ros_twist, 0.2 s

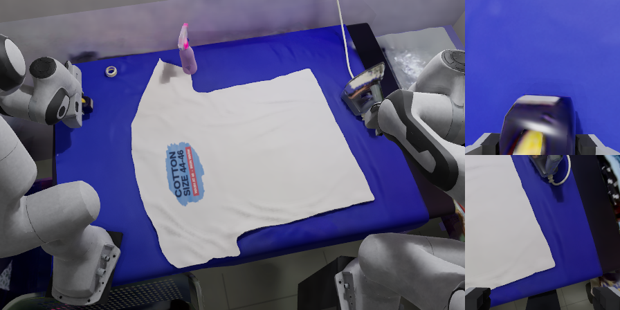R 330 -402 312, -1 0 -100, 2 -100 0, 78. L 472 556 56, 23 4 -97, -95 -20 -23, 53. Camera -179 -12 1154, 43 3 -90, 11 -99 2

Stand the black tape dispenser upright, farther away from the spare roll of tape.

right_twist: {linear: {x: 0.000, y: 0.000, z: 0.000}, angular: {x: 0.00, y: 0.00, z: 0.00}}
right_gripper: {position: 0.078}
left_twist: {linear: {x: -0.122, y: -0.071, z: -0.002}, angular: {x: 0.01, y: 0.00, z: 0.11}}
left_gripper: {position: 0.013}
